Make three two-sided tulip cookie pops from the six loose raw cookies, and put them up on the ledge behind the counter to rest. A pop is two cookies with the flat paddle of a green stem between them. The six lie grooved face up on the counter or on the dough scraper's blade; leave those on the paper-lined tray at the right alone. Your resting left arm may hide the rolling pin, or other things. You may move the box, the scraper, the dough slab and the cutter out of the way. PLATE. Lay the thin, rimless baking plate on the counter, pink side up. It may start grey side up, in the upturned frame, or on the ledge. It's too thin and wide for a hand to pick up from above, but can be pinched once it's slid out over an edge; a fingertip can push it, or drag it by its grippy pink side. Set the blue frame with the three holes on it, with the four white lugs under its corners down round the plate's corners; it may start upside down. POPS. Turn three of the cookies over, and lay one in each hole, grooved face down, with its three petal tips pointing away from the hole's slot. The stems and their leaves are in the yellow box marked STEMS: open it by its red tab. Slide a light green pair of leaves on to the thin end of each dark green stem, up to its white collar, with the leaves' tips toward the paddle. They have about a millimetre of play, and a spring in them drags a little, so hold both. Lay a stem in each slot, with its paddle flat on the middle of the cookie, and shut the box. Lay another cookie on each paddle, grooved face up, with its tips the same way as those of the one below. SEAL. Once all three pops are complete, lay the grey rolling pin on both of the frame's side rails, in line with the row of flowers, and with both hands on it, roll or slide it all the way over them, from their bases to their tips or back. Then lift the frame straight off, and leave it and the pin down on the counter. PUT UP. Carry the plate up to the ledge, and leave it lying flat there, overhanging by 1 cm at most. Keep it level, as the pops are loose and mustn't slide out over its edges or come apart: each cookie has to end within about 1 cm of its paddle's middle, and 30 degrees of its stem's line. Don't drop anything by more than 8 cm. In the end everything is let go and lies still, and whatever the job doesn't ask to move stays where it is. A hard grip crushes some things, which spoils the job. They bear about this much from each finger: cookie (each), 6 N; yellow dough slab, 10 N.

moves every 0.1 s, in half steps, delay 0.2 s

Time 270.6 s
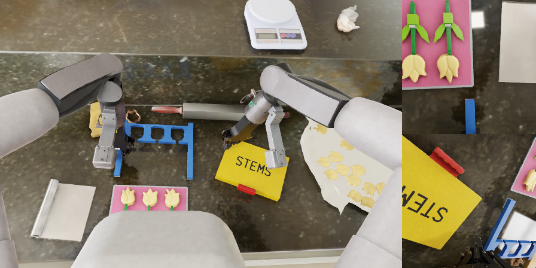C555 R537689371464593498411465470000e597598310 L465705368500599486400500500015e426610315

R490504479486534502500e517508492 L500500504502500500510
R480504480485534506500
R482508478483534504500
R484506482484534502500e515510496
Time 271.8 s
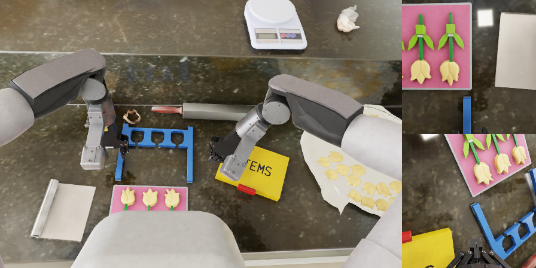C555 R526691361454589497420460545000e603601307 L462696364510599489401510496038e415606308

R451516487479530504500e502540516 L470476459509490473500
R445516486479532508500 L470476461509488473500
R447520488479532506500 L472476461507488473500
R447518488479530504500 L472476461507488473500
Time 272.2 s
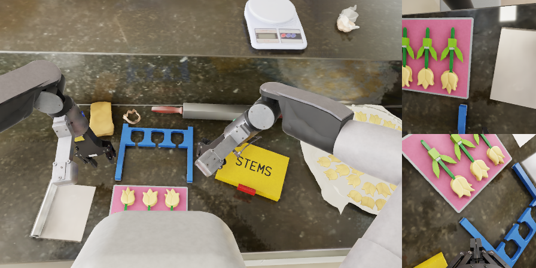C555 R517693359450587497435465568000e603606309 L456692356528596497405528490039e398607294

R447518488479530504500 L470476461509488473500
R447518488479530506500e486528519 L470476461509488473500
R447518488479530506500e488532519 L470476461509488473500
R445518486479532506500 L470478461509488475500
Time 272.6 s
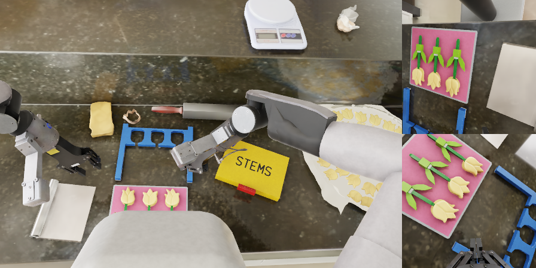C555 R506695357446584497455474585000e599608313 L451687349546589505413546484039e385613277

R445518486479532504500 L470478461509488475500
R451518487481528504500 L474478465509490475500
R459516490483522504500 L477482469506492479500
R467514488486518502500 L480486476504492484500
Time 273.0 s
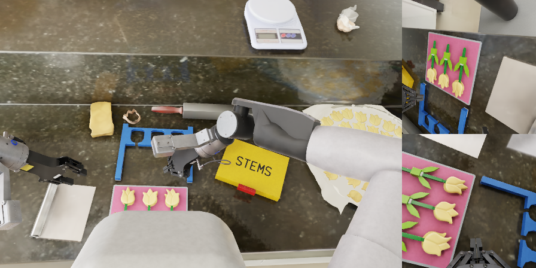C555 R495698356442581499477486596000e597613316 L445683341561578514424562481039e379621259

R481510494492510501500 L489492487503496490500
R484508496494508501500 L493492489503496492500
R484508498494510501500 L491492487503496492500
R484508496494510501500 L489492487503496492500
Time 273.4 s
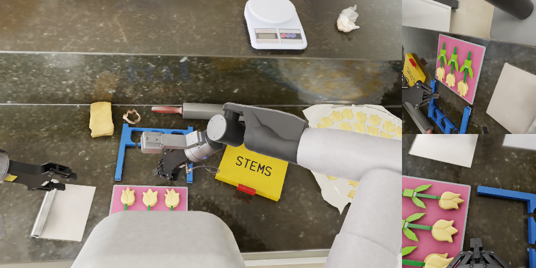C555 R490700354440580499489493599000e594616318 L442680337567571519432570480039e378626249

R485506494494508501500 L491492489503498492500
R487506495494508501500 L493494489503498492500
R485506494494508499500e498518504 L493494491503496494500
R487508495494508499500 L493496491503496494500
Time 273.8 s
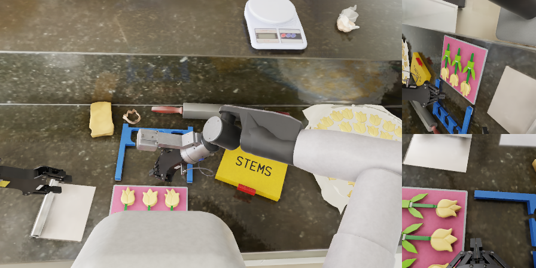C555 R487700354439579500496497600000e593618319 L440679334571567522436574480039e378628244

R488506495 L497496494
R496506496 L498498496
hold
hold
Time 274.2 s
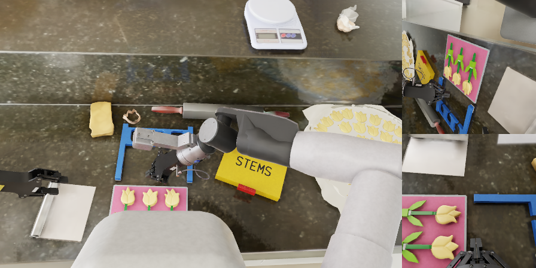C555 R485701354438579500500500600000e593620319 L439678333572564524439576480039e379630240

hold
R486512499 L511502473503500486500
R472520499 L522504444509498475500
R472520497 L520510446506496479500
R472520497 L522506446507498477500
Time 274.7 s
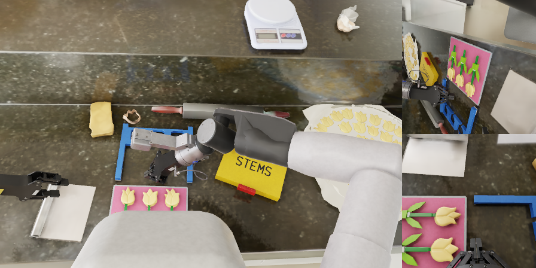C555 R483702354439579500500500600000e591621320 L441678330576560526443580482039e380632236

R468522501 L525504440509498473500e530532429
R472518499 L519506450507496477500e525516440
R486514499 L520508446505496476500
R496510500 L525508436509496473500
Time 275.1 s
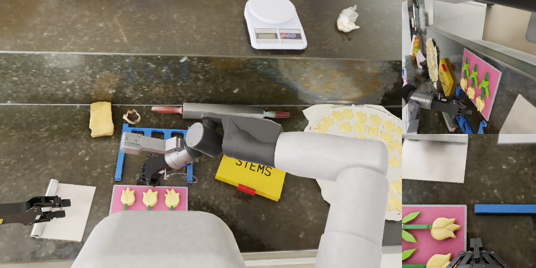C555 R477706354439579500500500600000e586623322 L445679319584544530458590486039e385640222

R500508500 L522510444505498476500
R500510500 L524514448504496478500e529502455
R500512500 L530520445509494477500
R502512498 L528520449504494478500
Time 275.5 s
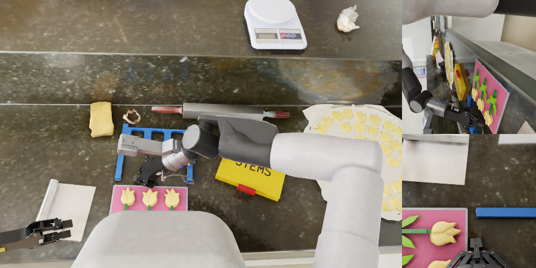C555 R476707353438579500500500600000e585624323 L449680308590528534473596491039e391642211

R503508494 L531528451502494482500e499454490
R501504488 L537536452504492482500e496460496
R502504484 L542544446502492484500
R500504482500496500500e508510497 L541548454501492486500
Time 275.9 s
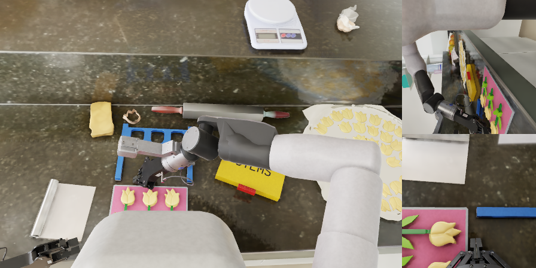C555 R476709353438579500500500600000e585625323 L455684300591513541487599497039e392636208

R498504478500492500500e504510498 L540552462502492484500e410422663
R498504478498494500500 L537554458495500489500e421446671
R499504476498492500500 L532566463493504493500
R497504474498490500500 L522570482496500496500
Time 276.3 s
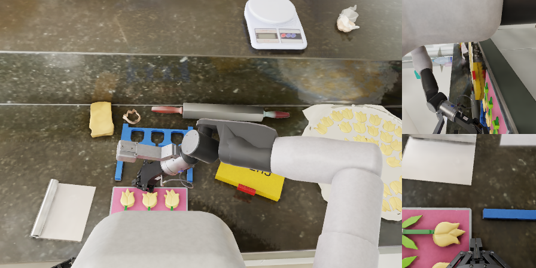C555 R475709350438579499497499600000e586626323 L461691294588501548497600502039e384628223

R497506472498490498500 L519578490
R495506469500488498500 L515576496496504500500
R495504469500488498500 L508546497
R497504468498488498500 L505518492e502514502
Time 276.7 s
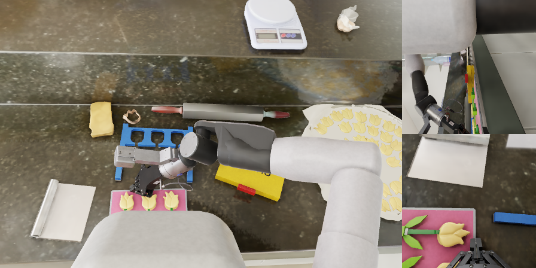C555 R474708346438578495491499600000e585626323 L465704293587499549500600501039e378631250

R497506470498488500500 L501504494e498504480
R495506469500488500500 L498504498
R498506480500494498500 L500504496
R501506488
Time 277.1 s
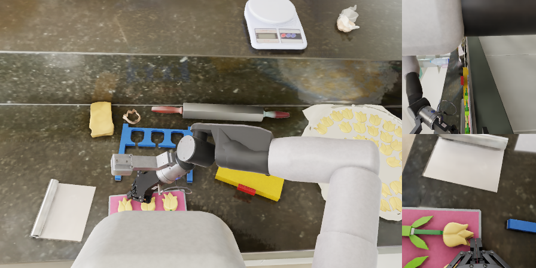C555 R473708341439578490484499599000e584625323 L465708292588500548500600500039e379636254

R504480498
R504454502
R519442514500500500540e527482489
R538448520502500502540e540486482 Le500500484
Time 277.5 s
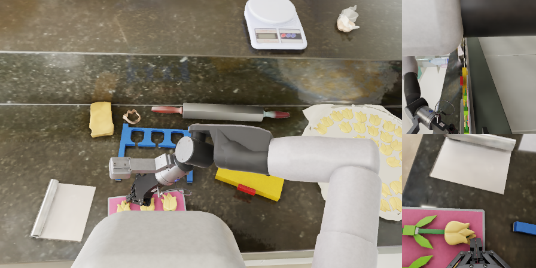C555 R473706339440579489482500598000e585624323 L465708292588500548500600500039e379636254

R558468520502502502540 Le500500482
R568480519502500500540
R572488520500500498529
R572490520500502500516
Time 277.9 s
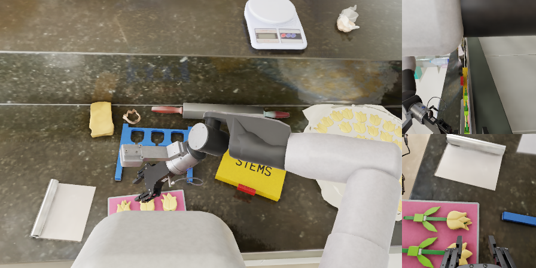C555 R481698342439579489481500598047e592621320 L466708292588500548500600500039e379636253

R572490520e552504467
R576492520
R545494513
R545494513
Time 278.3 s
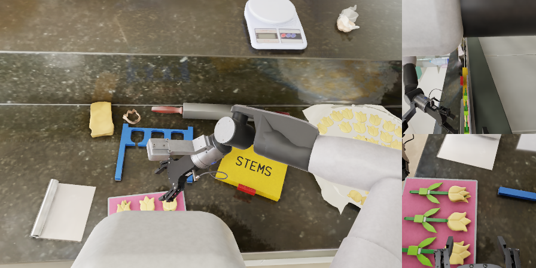C555 R495696345440579489481500598070e601619314 L466708292588500548500600500039e379636252

R559492512
R576492520
R549494515
R549494515
